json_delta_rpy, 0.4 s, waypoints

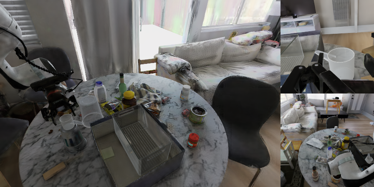R 395 -32 164, -34 -93 -12, -92 36 -15, 72. Camera 222 -515 583, 68 46 -57, 57 -82 1

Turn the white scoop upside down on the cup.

{"arm": {"position": {"x": -1.4, "y": -11.6, "z": -17.8}, "rotation": {"roll": -3.4, "pitch": 11.2, "yaw": 13.8}}}
